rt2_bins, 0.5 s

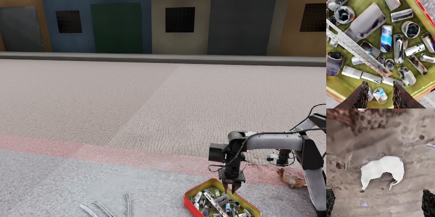R 380 -204 186, -1 -1 -100, 47 -88 0, 88. L 271 496 436, -1 0 -100, -67 -75 1, 27. Camera -142 1089 1063, 80 -49 -35, -53 -85 0

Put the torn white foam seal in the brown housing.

0 128 128 128 128 128 128 17 128 128 128 128 128 128 183
